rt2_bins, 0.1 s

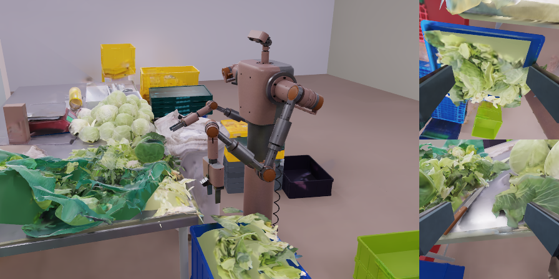R 427 -324 123, 91 3 -41, -7 -97 -24, 78. L 447 428 55, -1 3 -100, 5 -100 -3, 78. Camera 942 1740 825, -32 -88 -34, -94 34 0

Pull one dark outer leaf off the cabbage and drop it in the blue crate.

0 137 140 138 135 131 126 0 128 128 128 128 128 128 0
